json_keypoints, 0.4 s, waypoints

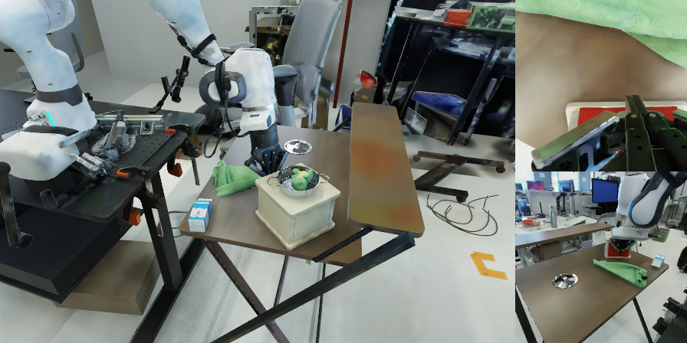R 678 -22 53, 20 -17 -97, 63 78 0, 0. Camera 865 -683 574, -26 77 -58, 95 32 0
{"arm": {"points": [654.0, -2.6, 168.9, 671.5, -30.3, 53.0, 684.1, -14.7, 52.9]}}

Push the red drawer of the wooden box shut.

{"arm": {"points": [654.5, -1.3, 170.0, 672.4, -29.1, 54.2, 685.2, -13.3, 54.1]}}
